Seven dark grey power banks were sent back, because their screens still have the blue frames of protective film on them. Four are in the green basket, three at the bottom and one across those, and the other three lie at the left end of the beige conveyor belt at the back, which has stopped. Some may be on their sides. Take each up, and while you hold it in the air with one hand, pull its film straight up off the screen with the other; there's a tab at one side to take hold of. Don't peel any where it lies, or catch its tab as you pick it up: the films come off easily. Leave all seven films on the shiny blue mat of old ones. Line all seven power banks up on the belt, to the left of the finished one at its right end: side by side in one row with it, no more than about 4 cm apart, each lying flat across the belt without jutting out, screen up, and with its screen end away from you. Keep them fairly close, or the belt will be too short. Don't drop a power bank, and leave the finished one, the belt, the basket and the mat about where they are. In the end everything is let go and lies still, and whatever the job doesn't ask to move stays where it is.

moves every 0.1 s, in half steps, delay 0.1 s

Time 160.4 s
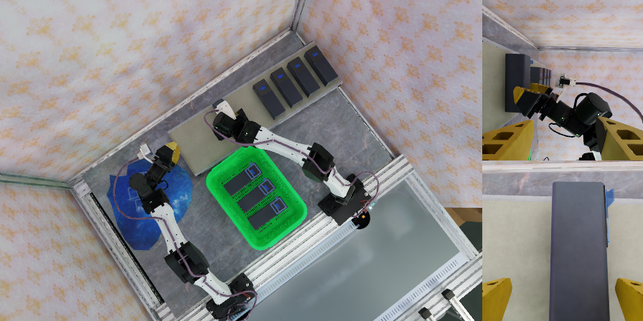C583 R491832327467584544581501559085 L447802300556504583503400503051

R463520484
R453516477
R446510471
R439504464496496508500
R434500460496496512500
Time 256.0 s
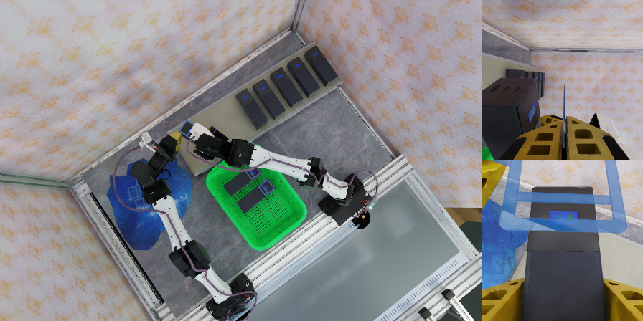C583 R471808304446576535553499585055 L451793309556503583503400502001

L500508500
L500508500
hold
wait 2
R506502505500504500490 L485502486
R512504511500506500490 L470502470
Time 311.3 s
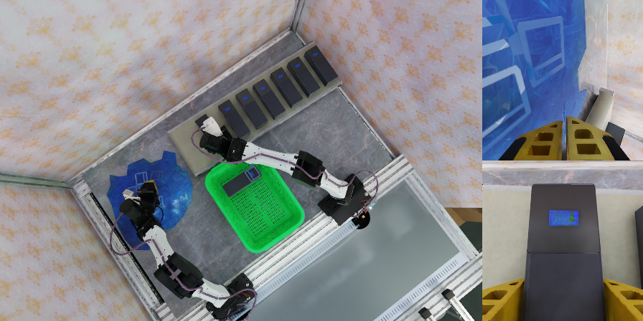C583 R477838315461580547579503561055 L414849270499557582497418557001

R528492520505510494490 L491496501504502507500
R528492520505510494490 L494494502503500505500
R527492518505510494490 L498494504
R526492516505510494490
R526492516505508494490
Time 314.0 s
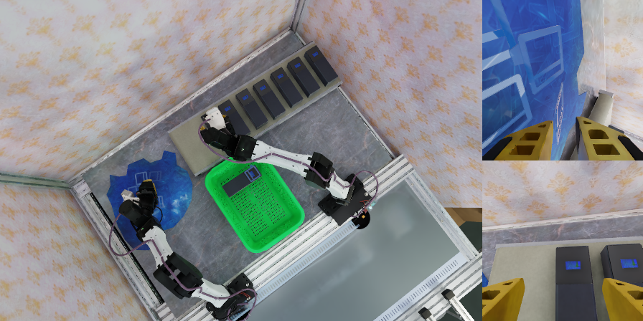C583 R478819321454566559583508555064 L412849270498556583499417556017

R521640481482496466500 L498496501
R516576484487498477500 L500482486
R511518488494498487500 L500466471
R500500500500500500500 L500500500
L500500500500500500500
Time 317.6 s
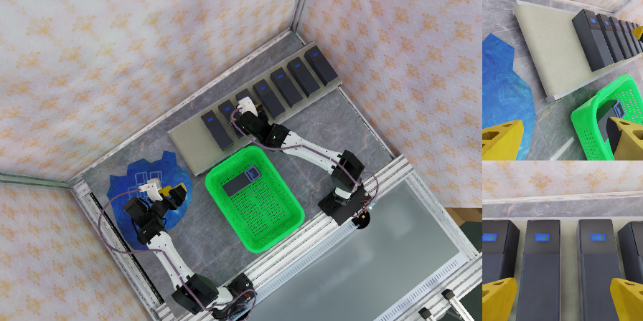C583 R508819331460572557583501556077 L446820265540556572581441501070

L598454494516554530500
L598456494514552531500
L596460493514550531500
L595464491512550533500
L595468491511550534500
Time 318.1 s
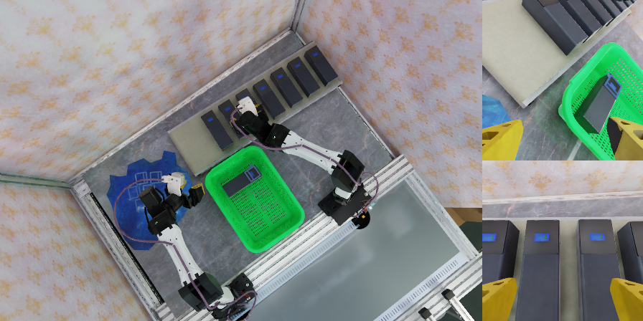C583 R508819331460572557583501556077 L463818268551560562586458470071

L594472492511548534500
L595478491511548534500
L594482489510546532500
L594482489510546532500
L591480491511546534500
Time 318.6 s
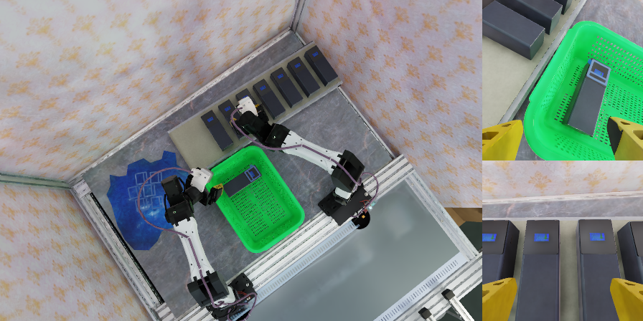C583 R508819331460572557583501556077 L481818270555567550579478442071

L591486491511546534500
L589496493508546533500
L560498488504532524500
L547522487501526519500
L538550489498520516500
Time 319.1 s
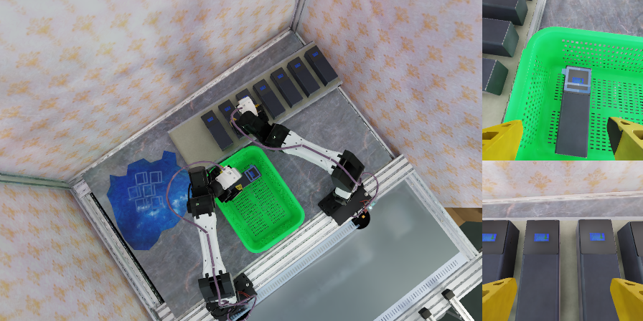C583 R508819331460572557583501556077 L499817272554574540562498421071

L544572490496520515500
L537564490495516511500
L527564494497512507500
L511564498498506504500
L508568497
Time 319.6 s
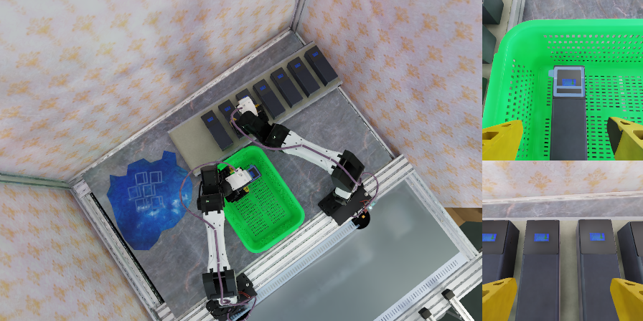C583 R508819331460572557583501556077 L505826271552577536554503416071

L508562497
L511554498
L511546495
L511536495494502499500
L512534492493502497500
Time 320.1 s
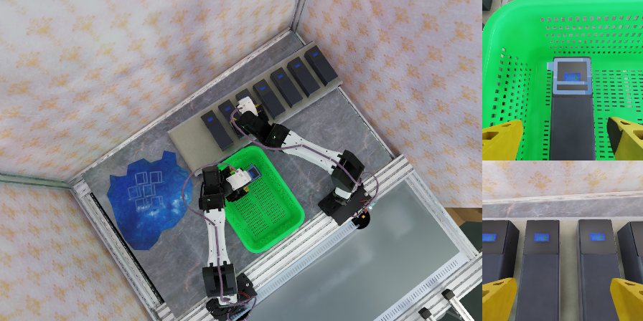C583 R508819331460572557583501556077 L505833272551577537554504416071

L510534490492502498500
L511540488492502498500
L513542487491502497500
L512542485489502498500
L511534488492502498500
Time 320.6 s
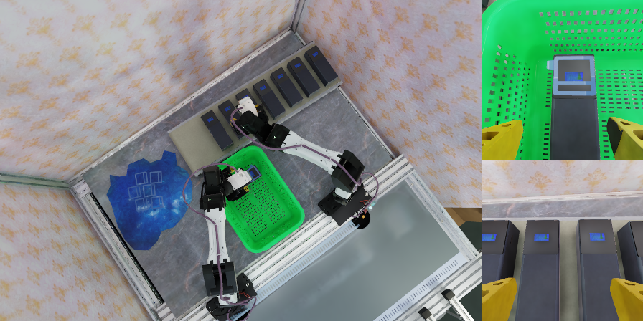C583 R508819331460572557583501556077 L505837272551577537554505416071

L511526488492502498500
L510522486492502498500
L509522484491502497500
L509522484491500497500
L509522484491502497500
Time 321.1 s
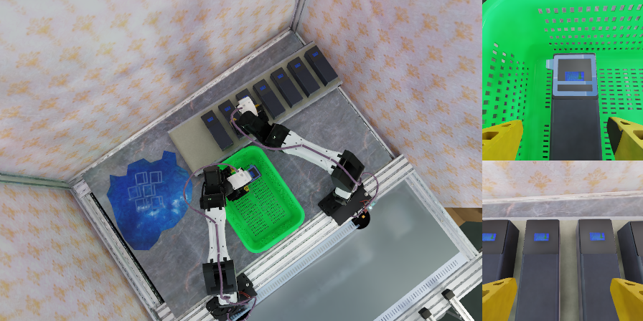C583 R508819331460572557583501556077 L505837272551577538554505416071

L510520486492502498500
L508512490492500498500
L506506491
L503502493
L500502493
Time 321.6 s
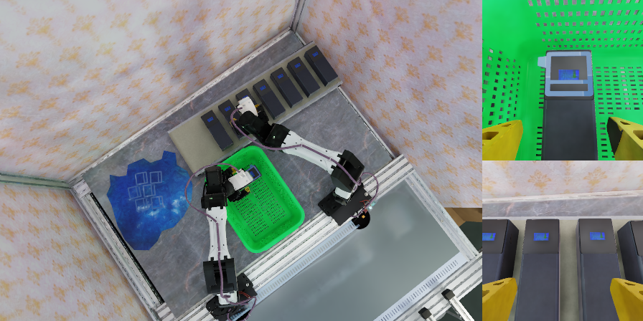C583 R508819331460572557583501556077 L507840271552578535553503415071

L500502493
L499502496
L499502496
hold
hold
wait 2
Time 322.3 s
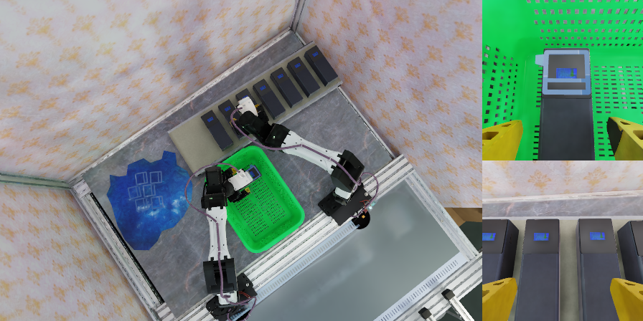C583 R508819331460572557583501556077 L507840271552578534554501416071

L501508502
L503518501502502499500
L506528501
L507530503
L505518511507502500500
L506510515510502500500
L505508518510502500500
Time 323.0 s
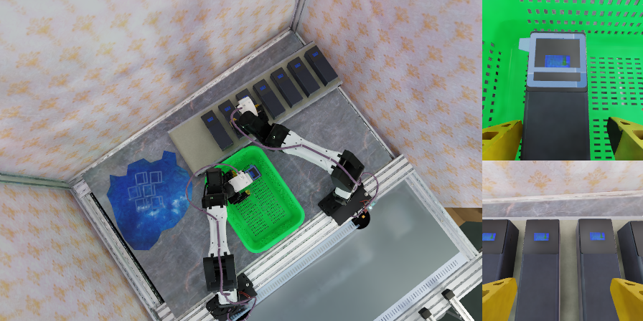C583 R508819331460572557583501556077 L507846268552579531554497416071

L505512518510502500500
L504512517507502500500
L505512514507500500494
L504508517509500499494
L504504517510502500500
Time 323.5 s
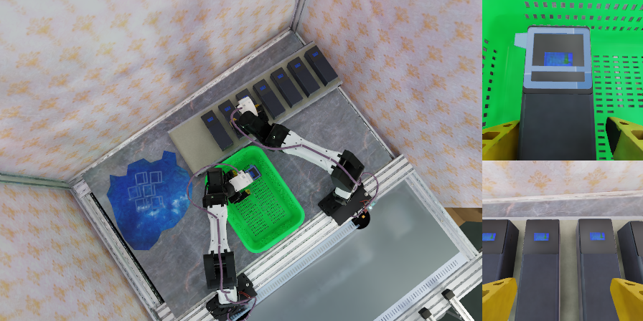C583 R508819331460572557583501556077 L507848269553579531553498416067

L505500514508502502500
L505498514507502500500
L503496512507502500500
L502496513508502502500
L502496513508502502500
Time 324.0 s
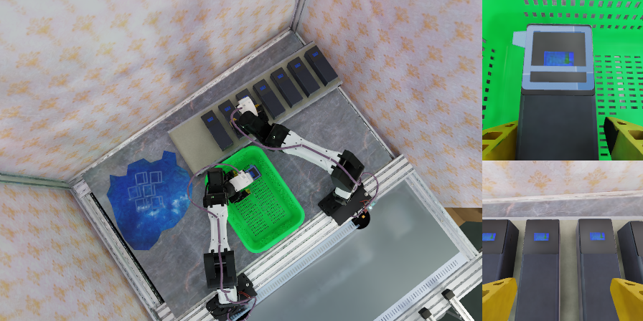C583 R508819331460572557583501556077 L508849269553579531553498415066

L503496512507502500500
L501498509
L501498504
hold
hold
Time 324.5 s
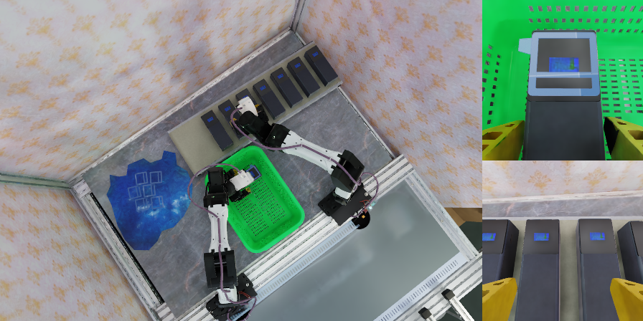C583 R508819331460572557583501556077 L508849271552578533553501415066

hold
hold
L500498500500500500460
L500500500500500500460
L500498500500500500460
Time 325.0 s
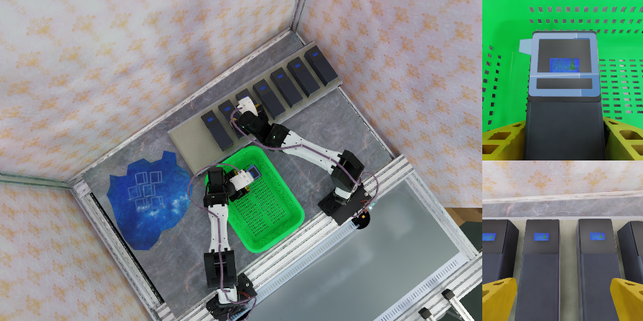C583 R508819331460572557583501556077 L508849271552578533553501415055

L500498500500500500460
L500498500500500500460
L503486505503500498490
L507474510507500496490
L510460518512500492490
L513444523516500492490
L517430529521500488490
L519414535524500486490
L521408539526500485490
L523402540528500484490
L523404540528500484490
L523404540528502484490
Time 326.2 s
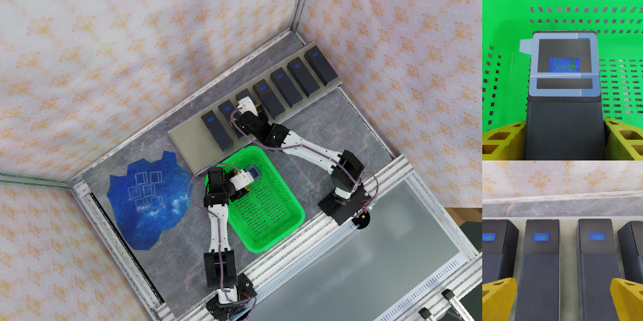C583 R508819331460572557583501556077 L508849271552578534554500416055

L523404540529502485490
L521404539529502485490
L521404539529502485490
L521404539529502485490
L521406539529504485490
L520408537530506487490
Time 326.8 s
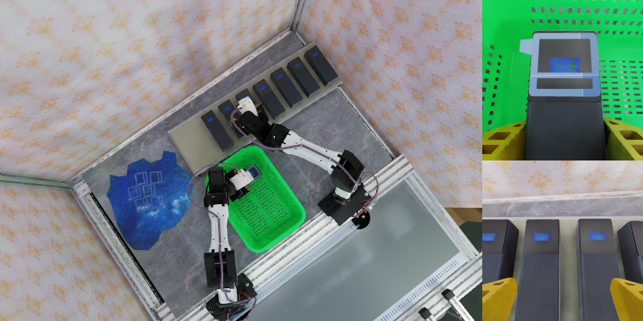C583 R508819331460572557583501556077 L508849271553578534556499417055

L518410536531506489490
L514414534530508491490
L510422529529506493490
L506440523523506494490
L502468513513504498490
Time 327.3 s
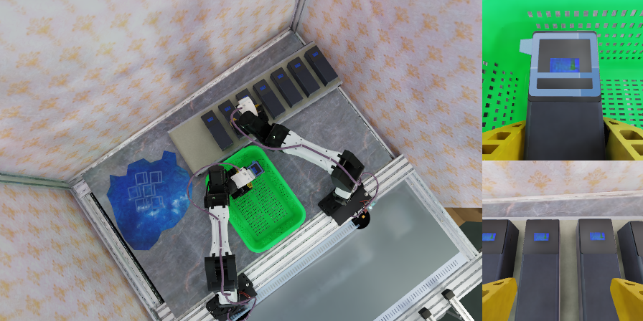C583 R508819331460572557583501556077 L511840275557572540555504416055

L499498506
L494518499
L492524496495498503490
L492524496495498503490
L491506494493498504490
L492490491490500507490
L490460490487500509490
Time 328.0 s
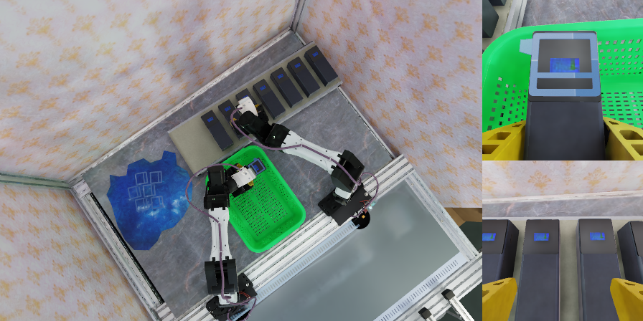C583 R508819331460572557583501556077 L512835277559569543553507416055

L488430486483498511490
L485408488483496511490
L482402481479496512490
L468420481477482509490
L454444483474470508490
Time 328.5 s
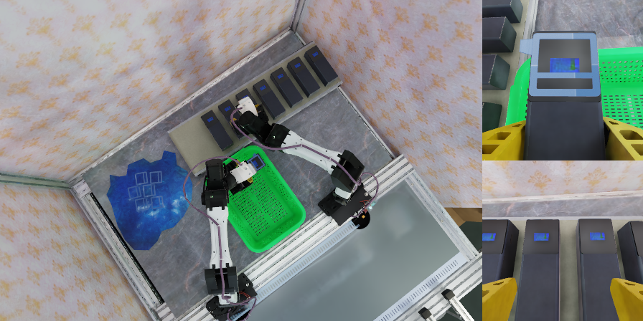C583 R508819331460572557583501556077 L510817279555572542553508416055

L440488490472456505490
L424510498471444503490
L411516512478436503490
L408510524485434503490
L409504533492434503490
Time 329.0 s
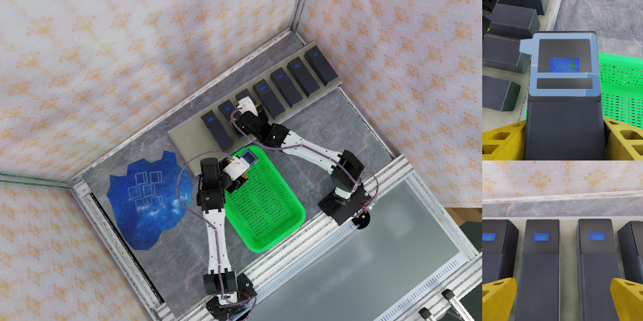C583 R508819331460572557583501556077 L502812280546576545570500428055

L412500541498434504490
L411498546501432504490
L407498549502430506490
L404498551503430508490
L397498555504428509490
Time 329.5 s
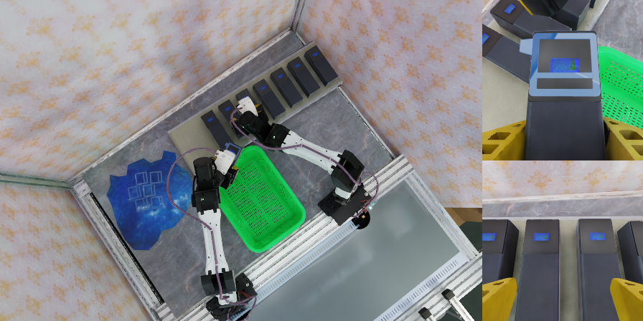C583 R508819331460572557583501556077 L491812285531578554589496454055

L392498561505426511490
L385496569506424513490
L381498574507424514490
L378508573506422515490
L375514568503420515490
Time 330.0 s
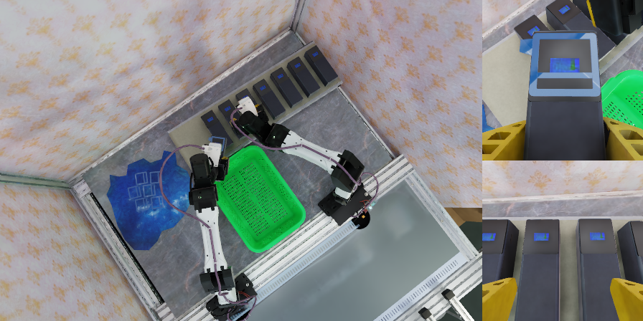C583 R508819331460572557583501556077 L481810291514579560599495485055

L371514563503420515490
L373518555501420516490
L376520545500420517490
L385534537498422518490
L393546531496426519490
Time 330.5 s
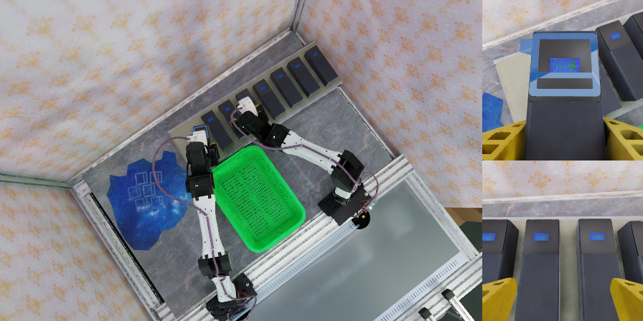C583 R508819331460572557583501556077 L469811301495579561598493516055

L411566522494432519490
L425580517492438520490
L434562509496450522490
L439558510498456526490
L446552510499462527490
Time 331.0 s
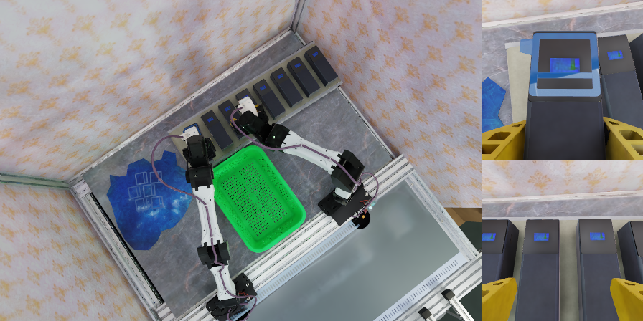C583 R508819331460572557583501556077 L464822304485583554592491538055

L449548513502466528490
L450550515503468529490
L447552514503470529490
L443548512503470529490
L440540512504472531490
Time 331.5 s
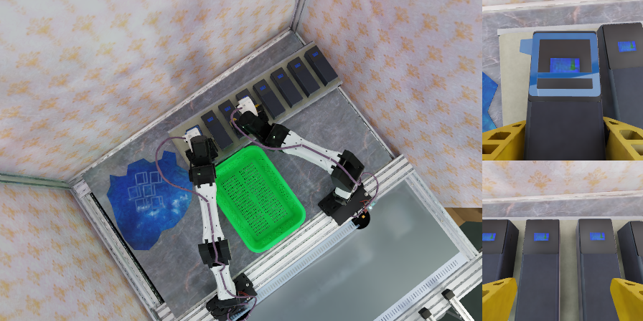C583 R508819331460572557583501556077 L465829304485584552591491541055

L440532514504472531490
L440528514504472531490
L440528512504472531490
L442534510504472531490
L442536508502472532490
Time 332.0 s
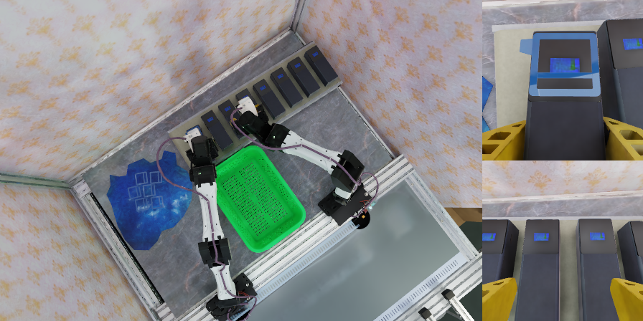C583 R508819331460572557583501556077 L465831305485583553591490541055

L443532505501472530490
L443522505501472530490
L442516508504472531490
L442514508504472531490
L442516508502472532490
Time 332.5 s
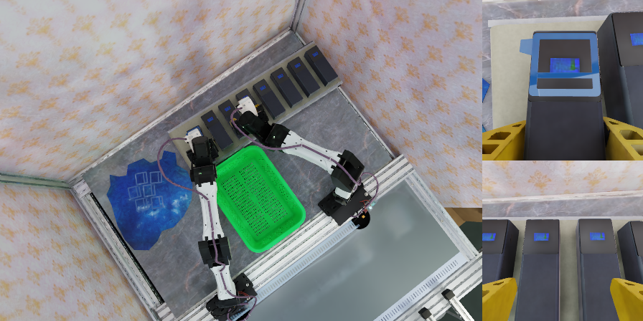C583 R508819331460572557583501556077 L465834305484583553590491542055

L443514505501474530490
L445510501500476529490
L447506497498478526490
L453498491499480523490
L458490492497484521490
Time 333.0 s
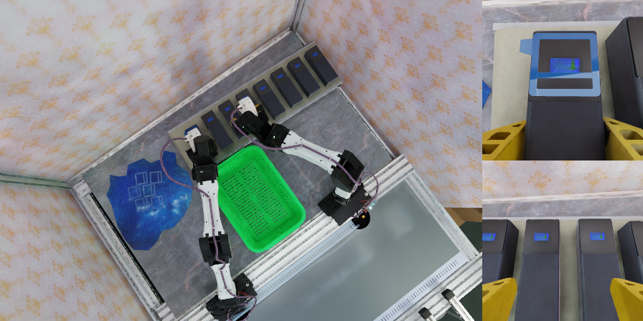C583 R508819331460572557583501556077 L463837306477582553588494546055

L464486493500486517490
L467486494500488517490
L474486494499490513490
L479488495500492510490
L485490496500496507490
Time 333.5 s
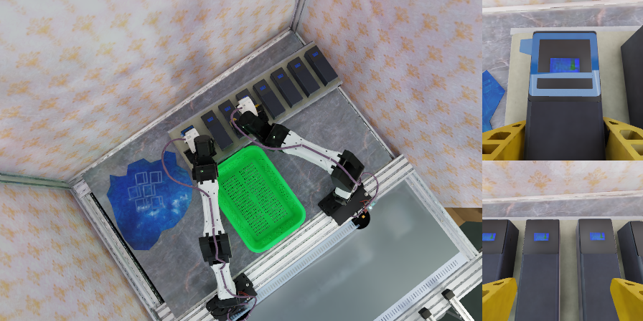C583 R508819331460572557583501556077 L459837306469580551586501551055

L492492498
L496492498
L500492500
L500494500
L500494500
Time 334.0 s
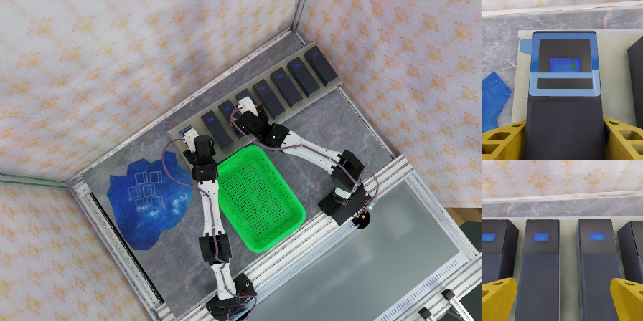C583 R508819331460572557583501556077 L458837305467580550586502552055

L500500500
L500508500
L501514502503500501490
L500522500
L501524497
L501522494501500502490
L501514497
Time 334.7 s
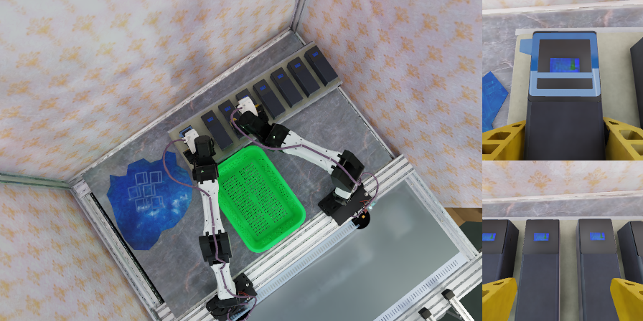C583 R508819331460572557583501556077 L458839306467579551585502552055

L501514497
L503512498501502497516
L503512498501504497516
L503512498501502497515
L511550471482506491500
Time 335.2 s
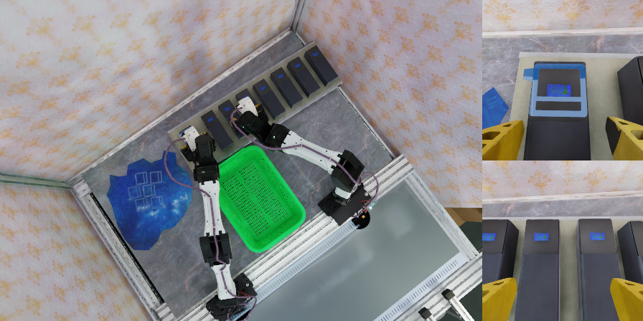C583 R508819331460572557583501556077 L457830311462569561585499553069

L516604453463506489500
L517632447455506487500
L517628447455506487500
L516590448459504489500
L516556448463504491500
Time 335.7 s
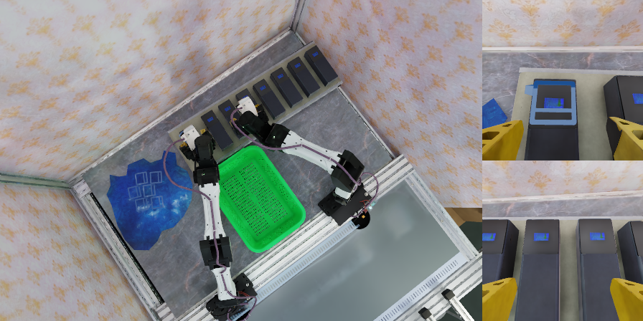C583 R508819331460572557583501556077 L458828312464568564585496552070

L515510447468502493500
L517470450475502495500
L516436453481500496500
L503416447490500490500
L492406438495502482500
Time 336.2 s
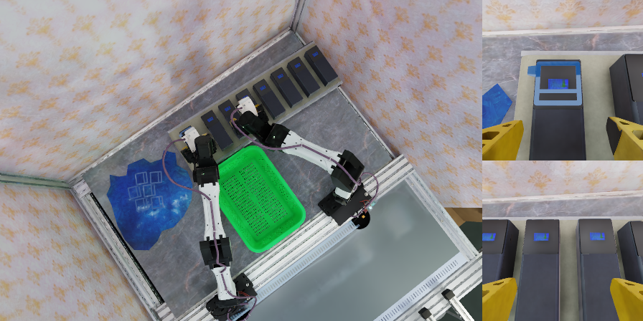C583 R508819331460572557583501556077 L459828308466574558586499551070

L482404430499502477500
L462404427506502469500
L456414424511502463500
L471438433508504466500
L479456437508506458500
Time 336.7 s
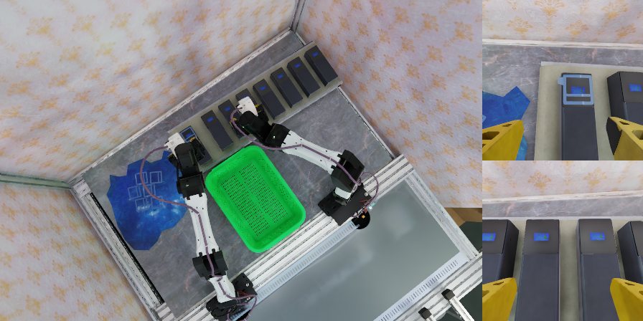C583 R508819331460572557583501556077 L449814300475574563585485551070

L486462447512508453500
L491468451516510445500
L487460453521508445500
L492454464525508444500
L503450472528510445500
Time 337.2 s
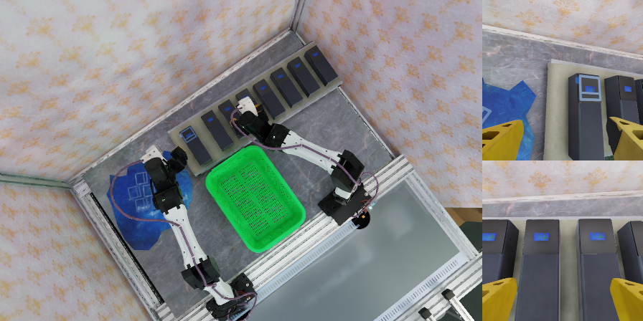C583 R508819331460572557583501556077 L438812292494571570578459548070

R483502490 L510450479529510444494
R469504480 L511452480531510443494
R448506466 L512450482529510446489
R432512450500500500500 L513450484528510449493
R434514446 L515450487524510457500
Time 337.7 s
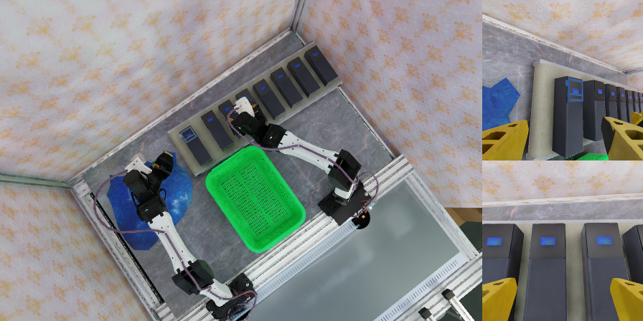C583 R504819330460571557583501556077 L433810290514557581561431538060

R437516446 L518456488522510458494
R440514451502506499500 L515462487520510458494
R437514453503506501500 L513468487518510459500
R434516446 L507472486517508457500
R434518446 L505476487517508457500
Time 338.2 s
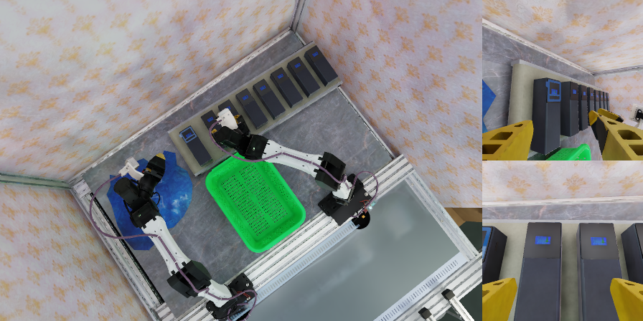C583 R487821319458570557581502558077 L431805289527539588545414524053

R435516447501506497500 L505484489516508455500
R437518446501506497500 L504486492516510455500
R441522446502506496500 L503488493516510455500
R448526448501506494500 L501496494512510458500
R469526461501506494500 L504508495507508464500
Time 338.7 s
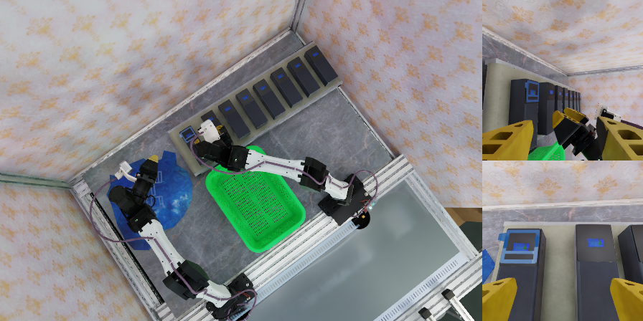C583 R473822311456568558581503558077 L429801288534522592529405512053

R478528467500506493500 L502514496504508466500
R484528472500506493500 L502516496502508467500
R478524474501504494500 L501518497501508470500
R481528472501502494500 L498520497498506472500
R486528473502502492500 L499522496496506473500
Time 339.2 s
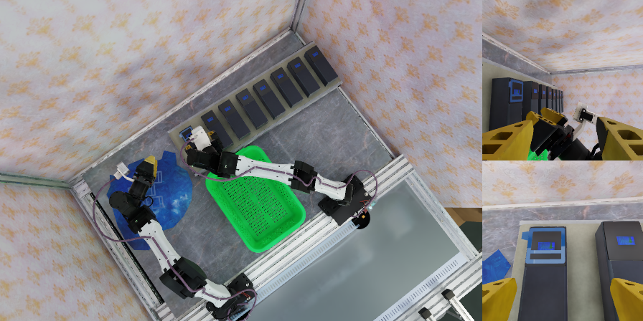C583 R465824306457568559582503557077 L428799288538509592517402503053

R490526475500502493500 L499522496496504476500
R495520482501504494500 L501526497494504480500
R499522481501504494500 L501528497492504481500
R497522481501502494500 L499530498491504480500
R493524478501502494500 L499532498493504478500
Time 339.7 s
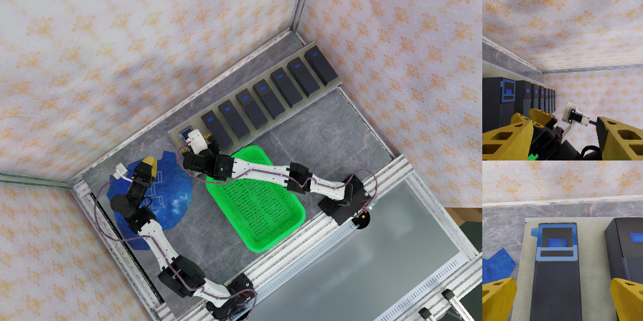C583 R463826304457568559582503557077 L427797287539503592512401498053

R491526480501502494500 L496534498493504478500
R497524481501502494500 L497532499490502482500
R502522484500502493500 L499520498492502488500
R505518487501502494500 L502514499493502490500
R504516488501502494500 L502514499494502492500
